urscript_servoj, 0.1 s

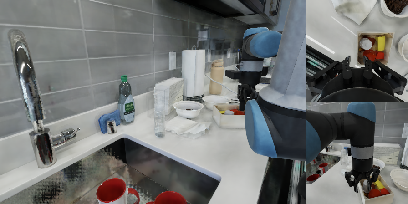R joints -245 -98 138 -130 -90 -102, 267 -252 90, -1 0 -100, 61 -79 0, 44. Camera 115 469 335, 65 -70 -31, -74 -67 -3
servoj([-4.2681, -1.7103, 2.4028, -2.2621, -1.5745, -1.7830])
rq_move(123)

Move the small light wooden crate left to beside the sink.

servoj([-4.2724, -1.6874, 2.4179, -2.3001, -1.5745, -1.7862])
rq_move(179)
